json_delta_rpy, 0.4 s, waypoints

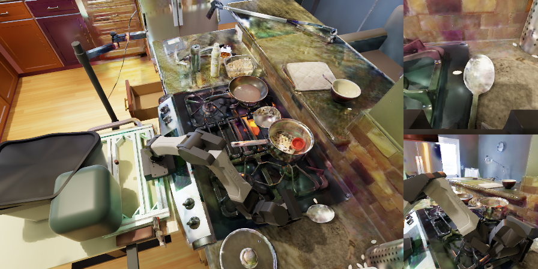R 452 -392 13, 93 -7 -36, -8 -100 -2, 35. Camera 60 -525 865, 16 56 -81, 96 -28 0

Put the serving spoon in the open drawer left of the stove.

{"arm": {"position": {"x": -0.5, "y": -0.7, "z": -2.8}, "rotation": {"roll": -0.3, "pitch": -0.2, "yaw": 0.1}, "grip": 0.33}}
